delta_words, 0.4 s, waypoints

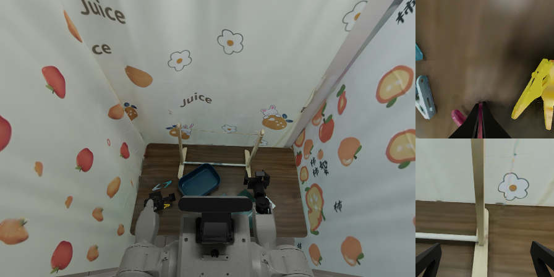R 254 1145 401, -1 34 94, 100 -1 1, 89. L -305 1289 281, -8 95 31, 24 32 -92, 4. Camera 1304, -1 88 47, 100 1 0

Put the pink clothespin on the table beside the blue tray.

R close 1 L right 1 up 23 near 5 tipaway 5 tipleft 1 open 15
